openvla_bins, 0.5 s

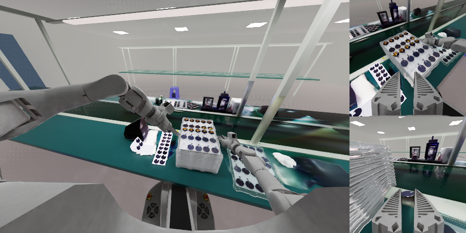R 416 188 928, -7 -15 99, 100 -4 7, 43. L 5 99 617, 47 50 73, 63 40 -67, 47. Base. Camera 658, 0 -86 -51

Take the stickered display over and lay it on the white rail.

125 128 128 128 127 127 86 128 128 128 128 128 128 100 128 128 128
